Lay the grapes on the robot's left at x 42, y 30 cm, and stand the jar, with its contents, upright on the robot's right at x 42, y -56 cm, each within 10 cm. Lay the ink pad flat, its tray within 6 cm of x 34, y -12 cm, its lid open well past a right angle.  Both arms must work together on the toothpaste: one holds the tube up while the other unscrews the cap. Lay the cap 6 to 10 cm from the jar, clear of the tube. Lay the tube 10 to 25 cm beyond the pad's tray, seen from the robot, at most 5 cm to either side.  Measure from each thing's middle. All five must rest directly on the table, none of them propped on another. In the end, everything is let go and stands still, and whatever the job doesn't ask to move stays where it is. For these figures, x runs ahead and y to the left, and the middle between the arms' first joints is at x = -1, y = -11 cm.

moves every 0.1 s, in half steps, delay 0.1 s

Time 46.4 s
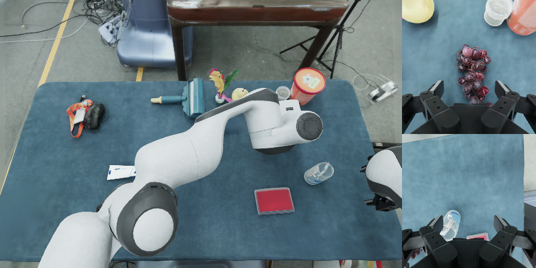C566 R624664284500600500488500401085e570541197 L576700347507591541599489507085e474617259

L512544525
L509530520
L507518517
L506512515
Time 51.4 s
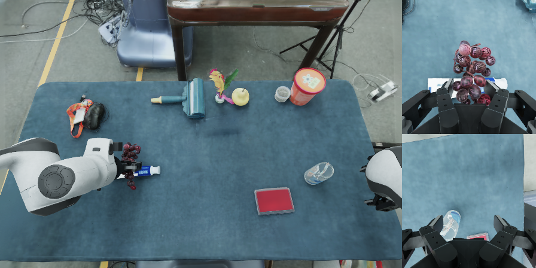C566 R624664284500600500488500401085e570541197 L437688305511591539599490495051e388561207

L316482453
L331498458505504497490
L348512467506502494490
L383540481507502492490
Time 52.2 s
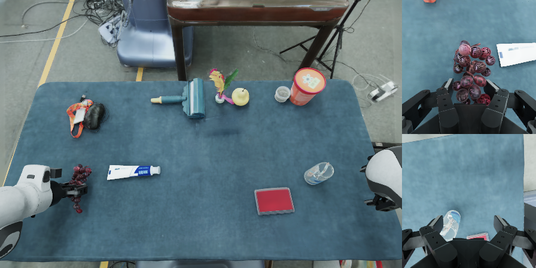C566 R624664284500600500488500401085e570541197 L396698287512592536599491492051e377567185

L480546541509498495490
L483528539509496495490
L482514538509494495490
L482502533507494496490
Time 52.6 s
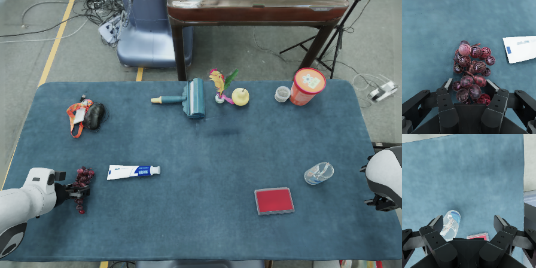C566 R624664284500600500488500401085e570541197 L395705288513592536599490490051e372573187

L480498530508494498490
L479496528506494499490
L481496527506494499490
L484498525505494497490
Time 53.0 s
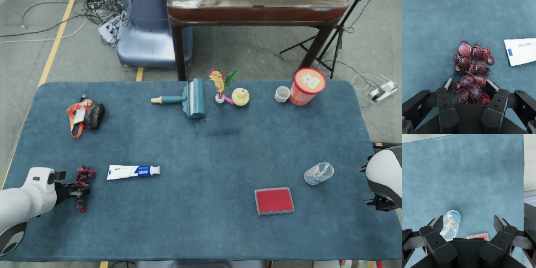C566 R624664284500600500488500401085e570541197 L394705290513591538599489491051e371575188

L491500517
L496502509
hold
hold
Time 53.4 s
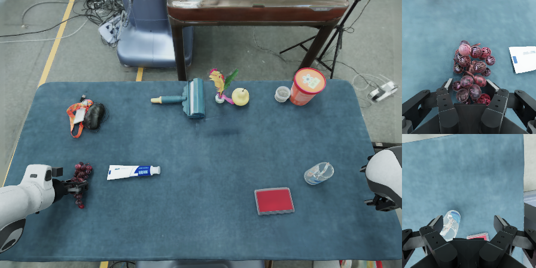C566 R624664284500600500488500401085e570541197 L393705292513591540599489493051e371575189

hold
hold
hold
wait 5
R470492508494512506466 L501498497501502502534
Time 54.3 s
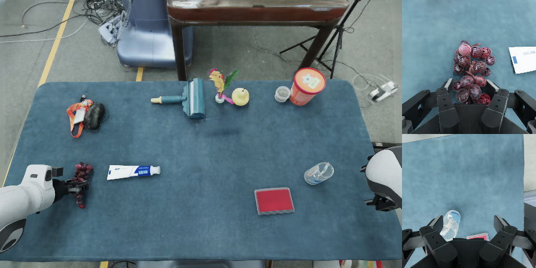C566 R624664284500600500488500401085e570541197 L393705292514591540599488493051e370576189

R438486517489522513466 L501498497501502502534
R390474533482542524470 L499498498500500500534
R353462549477556532479 L499498498498498501525
R331456559472566536489 L494470485498498501516
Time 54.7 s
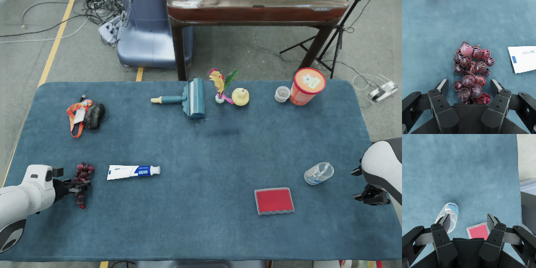C566 R614663286492600494476492403057e569541198 L393705292514591540599489492074e370576189

R324454563471570537500 L491442473498498501507
R327458564469572538500 L497402458497504502500
R329460563467572539500 L504376442496510505500
R331460562467572539500 L531402450488538516500
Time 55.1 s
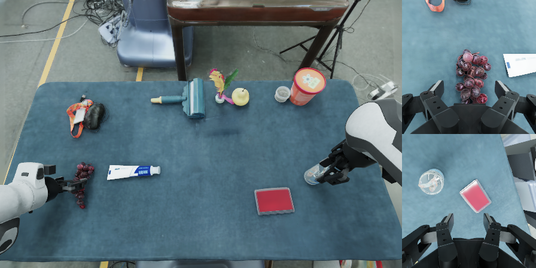C566 R587655294470594486449472419051e568542202 L392695293515589543599487493085e373572183

R331460562465572540500 L558444460482564524500
R333460563467572539500 L588482489478582526500
R337460561467570539500 L606496520480590525500
R356464554471562535500 L614498539481594523500
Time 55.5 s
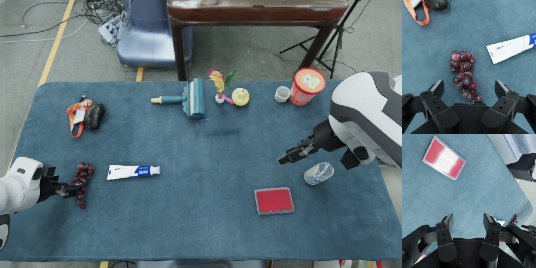C566 R560649302446583487433449447051e566542206 L398685288514593533594498466085e380566174

R374466546473554529500 L611498549481594523500
R406474537479542524500 L604500553481594523500
R430480531484534516500 L600500554482594524500
R463488524490524510500 L597508548481594523500
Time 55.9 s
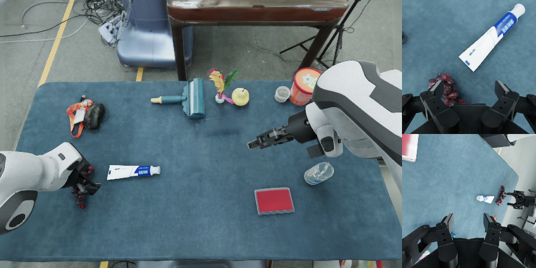C566 R539644308431572493432432473051e565543208 L416685295512598517565506424085e377568188

R485496518496516505500 L595516545479594524500
R497500515498512501500 L585524537480586521500
R501502513500510500500 L575532531480578518500
R501502513500508500500 L556532521485562513500
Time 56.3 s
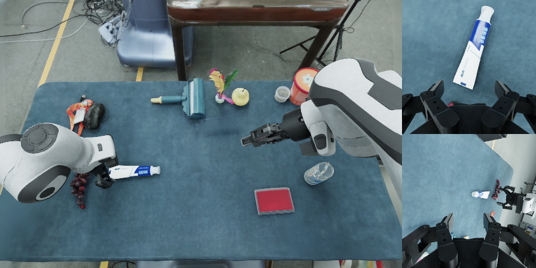C566 R537643309430571493432430477051e565543208 L428687301505600507530506405085e377570202

R501502513500508500500 L538528515487550510500
R501504511500506500500 L519520510490532506500
R501504506 L506514506493520504500
R499502503 L499510503494512501500
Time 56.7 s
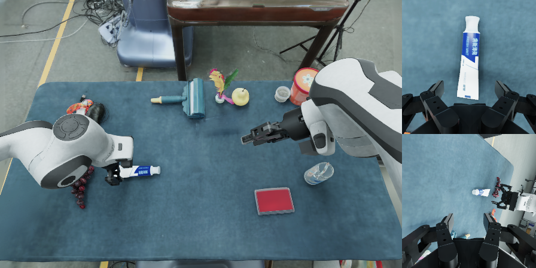C566 R537643310429571495432430479051e565543208 L435690303500600502509502400085e379572212

L498510501496508500500
L500508500496508500500
L502508499496506500500
L504506500496506500500
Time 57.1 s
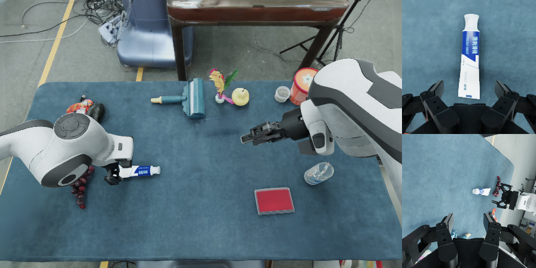C566 R537644311429571496431430480051e565543208 L434690303500600502507502400085e379572213

L504504500
L504502500
hold
hold
